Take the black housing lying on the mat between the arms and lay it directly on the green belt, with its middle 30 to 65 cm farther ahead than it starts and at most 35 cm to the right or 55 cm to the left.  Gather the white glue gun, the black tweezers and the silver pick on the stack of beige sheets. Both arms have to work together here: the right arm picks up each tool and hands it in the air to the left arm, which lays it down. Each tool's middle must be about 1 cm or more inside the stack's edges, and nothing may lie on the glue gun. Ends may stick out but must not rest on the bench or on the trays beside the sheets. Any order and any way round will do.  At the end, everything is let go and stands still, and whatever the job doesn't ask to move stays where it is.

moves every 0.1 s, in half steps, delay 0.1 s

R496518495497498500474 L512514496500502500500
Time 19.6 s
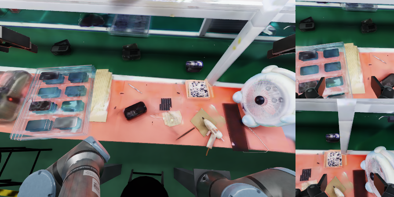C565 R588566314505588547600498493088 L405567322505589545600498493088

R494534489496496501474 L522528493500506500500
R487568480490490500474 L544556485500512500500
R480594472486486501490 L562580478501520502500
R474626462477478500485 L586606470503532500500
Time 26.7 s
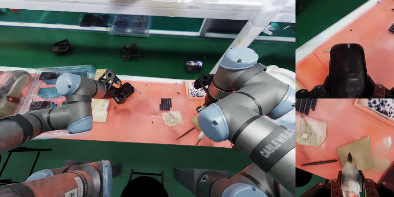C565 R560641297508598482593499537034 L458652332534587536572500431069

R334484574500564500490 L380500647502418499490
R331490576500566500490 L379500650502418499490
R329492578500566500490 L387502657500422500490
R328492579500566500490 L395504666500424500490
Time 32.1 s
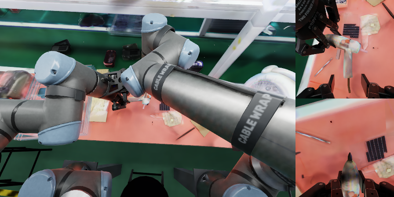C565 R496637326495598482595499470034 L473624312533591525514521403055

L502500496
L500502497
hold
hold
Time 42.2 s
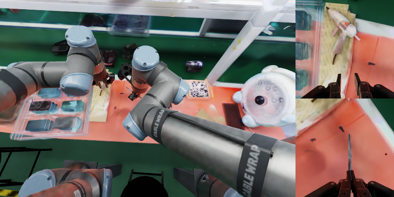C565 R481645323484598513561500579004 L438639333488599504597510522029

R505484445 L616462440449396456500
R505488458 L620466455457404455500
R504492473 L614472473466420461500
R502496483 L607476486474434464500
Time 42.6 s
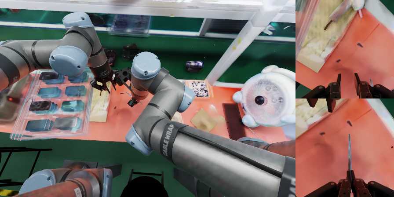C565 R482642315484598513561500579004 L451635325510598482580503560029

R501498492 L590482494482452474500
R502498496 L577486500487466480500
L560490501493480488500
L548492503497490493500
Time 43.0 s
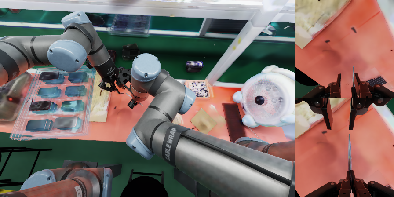C565 R482642314484598513561500579004 L462633324526594477564500577029

L532494502498496497500
L520496502
L511496501
L506498501
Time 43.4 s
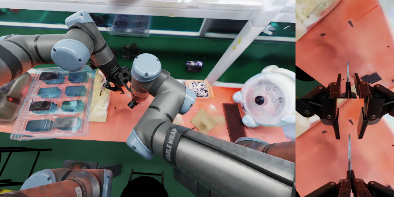C565 R482642313484598513561499579004 L467632324529593477562500579029

L503498500
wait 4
L506518498
L512536493
L517554489
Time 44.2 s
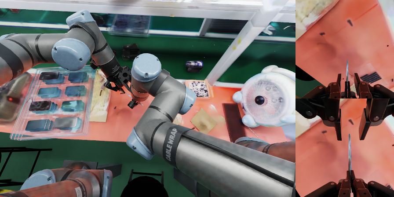C565 R482642313484598513561499579004 L468632324529593477562500578029

L522568485
L520564487
L517558486
L514546489
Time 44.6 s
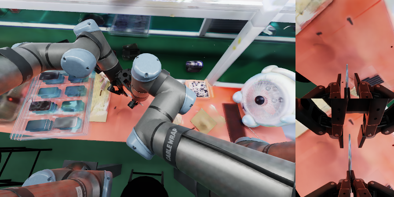C565 R482642313484598513561499579004 L470639323529593477562500578029

L511536491
L507524492500500500472
L503514495500500500472
L502508496500500500472
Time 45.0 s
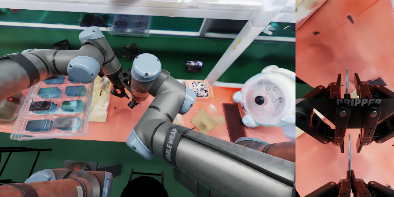C565 R482642313484598513561499579004 L471644322529593477562500578029

L500504497
L502502499500500500483
L500502500
hold
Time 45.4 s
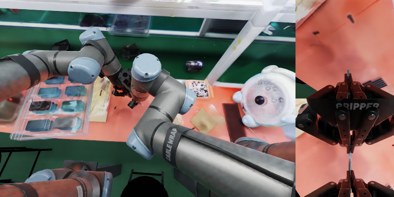C565 R482642314484598513561499579004 L471644322529593477562500578003

R499500498500500500540
R499500498500500500540
R508484494500500500540
R517468486500500500540
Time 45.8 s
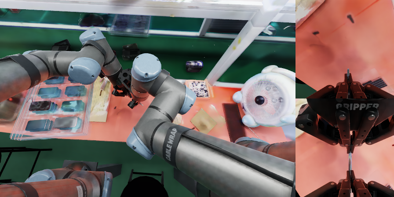C565 R482642314484598513561499579009 L471644322529593477562500578003

R544454472500498500532 L485502510
R570444459500496500516 L468504521
R606458446500480500500 L444506527500510500497
R632472438500464500500 L427508530501520502497
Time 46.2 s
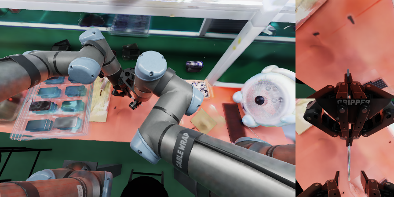C565 R486637311484598513561499580044 L470645323529593477562500578003

R651494433500442500500 L415508525504546502497
R660510431500426500500 L408508520504572502497
R661520433500414500500 L405506512505598503497
R660526434500406500500 L405506507505616503497
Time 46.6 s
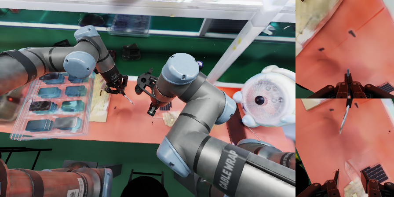C565 R503635303481598509543499590046 L461646326524593473574500567003

R657532434500400500500 L407506502507628502497
R655538435500398500500 L409506501507634502497
R651552436500398500500 L412508502507636502497
R647564437500400500500 L410512503508636501497
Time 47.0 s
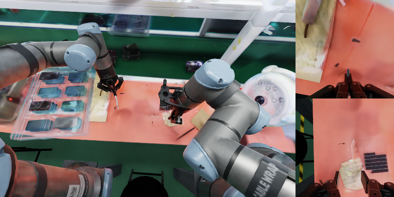C565 R522638296479598501503499600046 L450647326508594468598500522003

R635580441500410500500 L414518507507624499497
R624590447500420500500 L417524508506614501497
R605590455498436501500 L422534511504586499497
R588588463498450501500 L426544516503562500497
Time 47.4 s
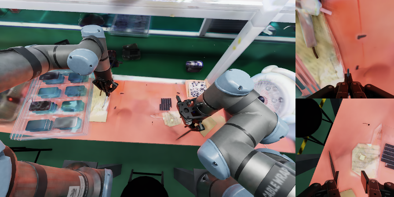C565 R539647289481598493465499594046 L440649326491595471595500469003

R570576469498468501500 L440546517502536499497
R555564476500480500500 L450548517500520500497
R541548480500490500500 L464542516500510500497
R530536486 L474534513
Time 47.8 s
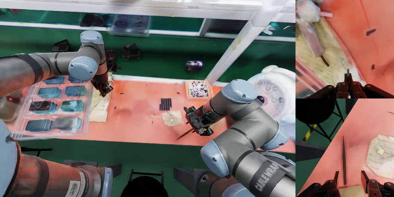C565 R548657285482598490450500587046 L432655328486596475587500451003

R521524491 L483524508
R513514494 L489514506
R507508497 L493508503
R504504499 L496502501
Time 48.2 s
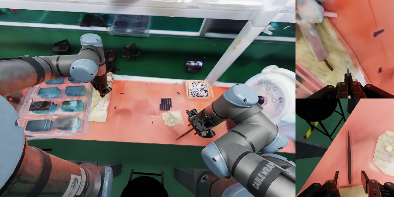C565 R550660284482598490449499586046 L430658329486596475586500450003

R503504498 L497500502
L498500501
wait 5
R492510499 L500510500
R483520498 L500522500
R482528497 L500528500
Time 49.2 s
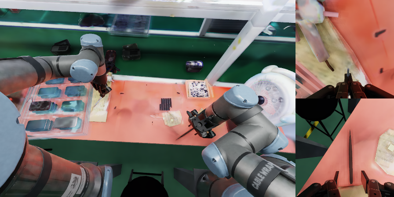C565 R551661283482598490449500586046 L430659330485596475586500450003

R481532495 L500532497
R485530497 L500530497
R489526496 L500526497
R493518498500500500460 L500518497500500500517
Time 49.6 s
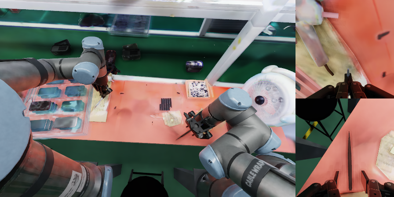C565 R549664283482598490449500586046 L430662330485596475586500450003

R496510498500500500460 L500512497500500500517
R497504500500500500460 L500506497500500500517
L500504497500500500517
R497500500500500500466 L500502497500500500508
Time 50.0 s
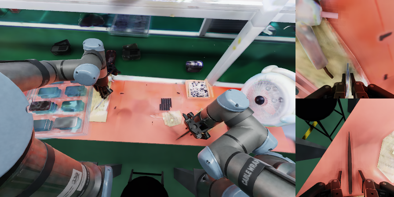C565 R548666283482598490449500586027 L430664330485596475586500450016

R500500500500500500481
R500500500500500500494
R500500500500500500494
R500500500500500500494
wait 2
R504482502 L502480499
R507464505 L502462496
R502436512500502500494 L505432491
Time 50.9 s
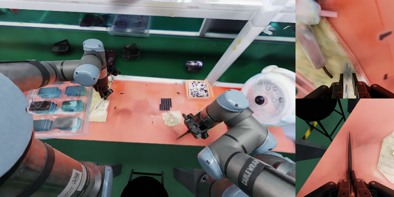C565 R548666282482598490449500586006 L430664329485596475586500450020

R496412521500506500494 L510408487
R474404531500512500494 L518402481500480500510
R451404542500520500494 L525402477498460501510
R413416554500530500494 L534408473497430500510
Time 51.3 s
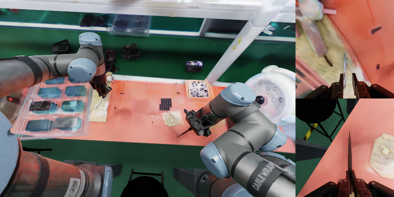C565 R547657285482598490451500587006 L431654328486596475587500452020

R383430565501538502494 L542414469496406501510
R357448574501548502494 L548426467496386501500
R339462577500554500495 L554434465493374501500
R327470582500560500495 L559444468494368499500
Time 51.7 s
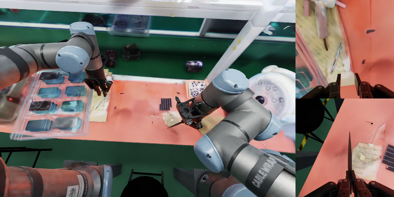C565 R535648292481598493464500593006 L435644324496595470599500485030

R323474583500562500495 L563452470493364498500
R321478584501562502495 L567458475493362498500
R321478584501560502495 L570464475492362496500
R332480578501552502495 L575468481493362495500
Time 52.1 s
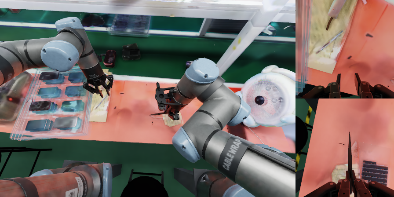C565 R514645302480598498489500599006 L442638320513595471592500540030

R341482573501544502495 L578472486493364495500
R362484561500532500495 L579476493496374495500
R380486555500524500495 L579478496496384495500
R404490543500516500495 L574482500498402494500
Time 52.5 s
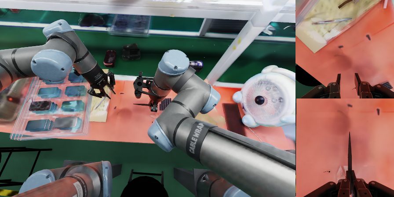C565 R496643311479598502508500600006 L451635318529594481556500583030

R425492534500510500495 L568484502499418496500
R444494527 L561488503499440496500
R459494520 L554490503500458497500
R472496512 L545492502499474498500
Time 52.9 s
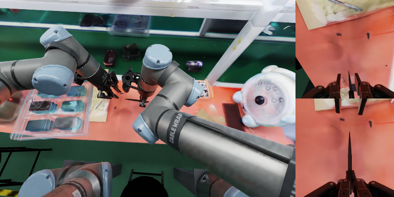C565 R486642315480598503514500599006 L459633318536593492523500597030

R483498508 L538494503499486498500
R491498505 L527496502499494498500
R494498502 L517496502
L510498503
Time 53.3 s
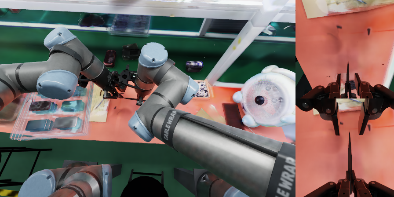C565 R483642316480598503514500599006 L464632319537593494515500599030

L505498503
L504498502
hold
hold
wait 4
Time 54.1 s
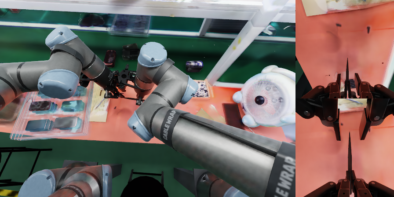C565 R483642316480598503514500599006 L465632319537593494514500599030

L506520501
L513538500
L520558499
L526572497
L525568496
L522560495
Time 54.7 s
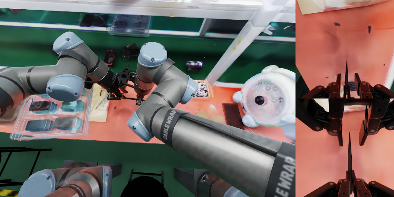C565 R483642316480598503514500599006 L467637319537593495514500599030

L517546496
L515536496
L509524495500500500470
L505514496500500500470
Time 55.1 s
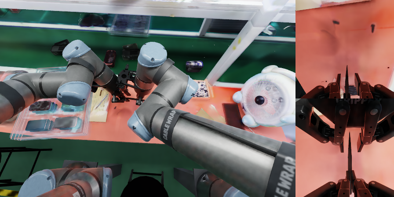C565 R483642316480598503514500599006 L469643319537593495514500599030

L503508498500500500470
L500504497
L500504497500500500481
L499502498500498500494
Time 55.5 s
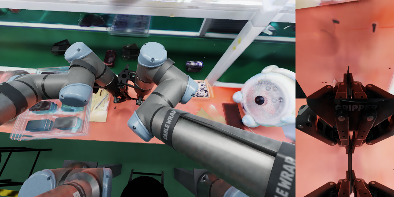C565 R483642317480598504514499599006 L470645319537593495515500599007

L499502498500498500494
L499502498500500500494
hold
hold
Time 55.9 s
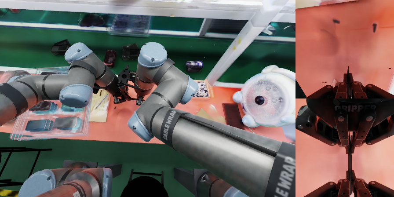C565 R483642316480598503514499599006 L470645319537593495514500599007

R500500500500500500540
R500500500500500500540
R510486500500500500540
R522474498500500500540
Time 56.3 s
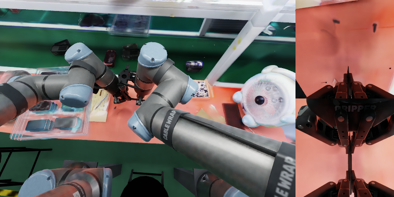C565 R483642316480598503514500599011 L470645319537593495514500599007

R543454496500500500530 L481502502
R557438495500500500515 L463506504
R563432493 L442508501498508501494
R565432492 L428508499500518503494
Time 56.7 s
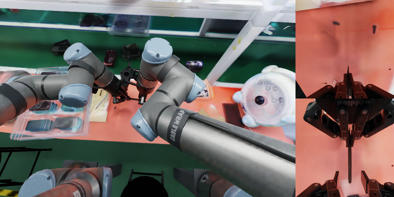C565 R487637316479598503514500599046 L468645319537593495515500599007

R558442492 L423508493500546503494
R549452494 L420506490501570504494
R537464496 L420504487502598503494
R529472498 L423504484502616503494
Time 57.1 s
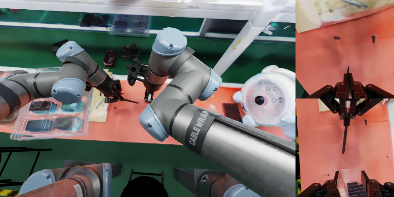C565 R494630315479598503514500599046 L459646318535593489530500595007

R518480501 L427504482504630505494
R511486501 L428504481504638505494
R507492502 L431506481504642505494
R504496502 L432508482505644503494
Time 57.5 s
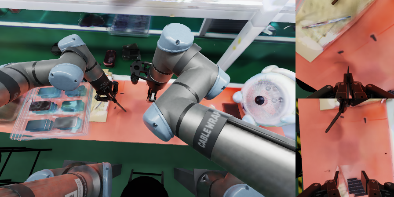C565 R496627314479598503514500599046 L451647316523594476574500568007

R502498503 L433512487504646502494
R502498503 L434518488504646502494
L437526492504640502494
L438534496504634499494
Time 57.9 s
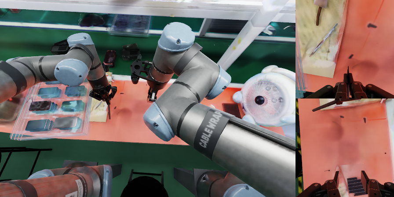C565 R497627314479598503514500599046 L443649314504595469599500513007

L445542498503616500494
L450550502503600500494
L457558507502570499494
L462564510500546500494
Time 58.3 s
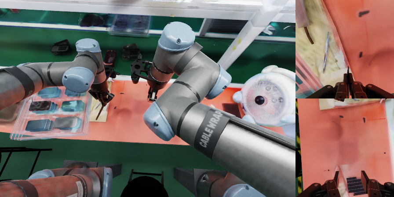C565 R497627315480598503514500599046 L436653314490596473593500464007

L470560511500526500494
L476554512500512500494
L482542509
L488532507
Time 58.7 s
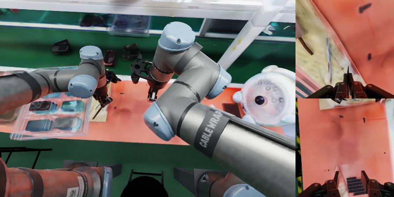C565 R497627315480598503514500599046 L432661315486596475587500450007

L491522505500500500514
L494512502500500500514
L497506502500500500514
L498504501500500500514
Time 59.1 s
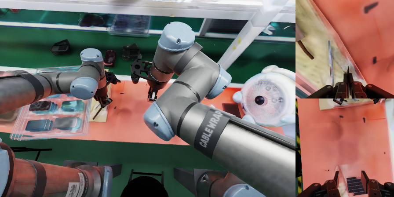C565 R497627315480598503514500599046 L431664316486596475587500450010

L500502500500500500508
hold
hold
hold
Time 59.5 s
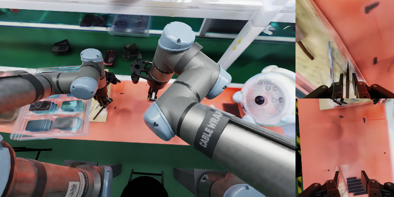C565 R497627315479598503514500599046 L431664316486596475587500450020

L500482500
L500462500
L500432500509500495500
L500406503518500491500
L501394504533500481500
L501388504546500474500
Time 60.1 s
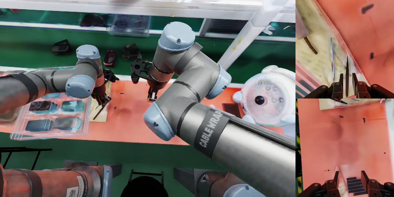C565 R497627315479598503514500599046 L431657316487597478587500450020

L502396503547500473500
L504404505546500474500
L502420503538500480500
L502434503530500483500
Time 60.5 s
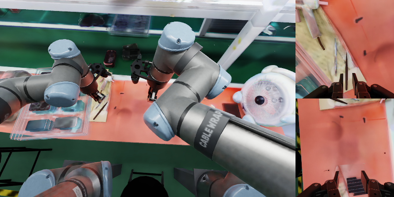C565 R497627315479598503514500599046 L431645317498600496587499450020

L501450502521500488500
L501462502515500493500
L501474502509500495500
L502484499
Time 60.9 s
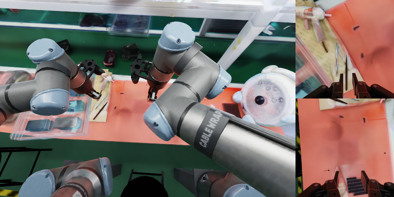C565 R497627315479598503514500599046 L431638317504600506587500450020

L502490499
L502496499
hold
hold
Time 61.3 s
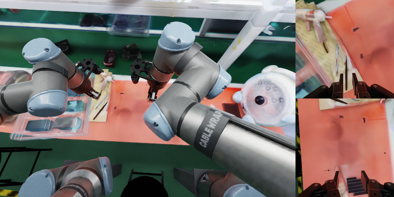C565 R497627315479598503514500599046 L431637317505600508587500450020

hold
hold
hold
hold
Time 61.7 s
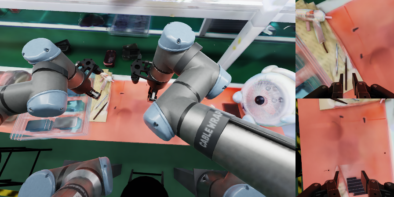C565 R497627315479598503514500599046 L431637317505600508587500450020

hold
hold
hold
hold
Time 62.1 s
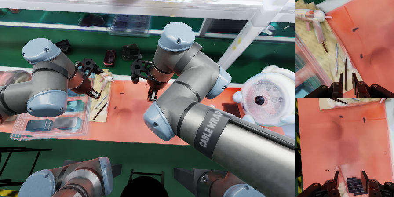C565 R497627315479598503514500599046 L431636317505600508587500450020

hold
hold
hold
hold
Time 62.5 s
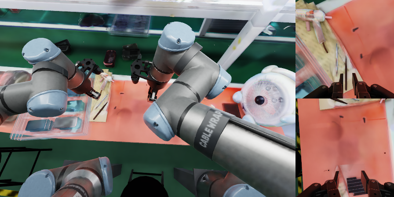C565 R497627315479598503514500599046 L431636317505600508587500450020

done
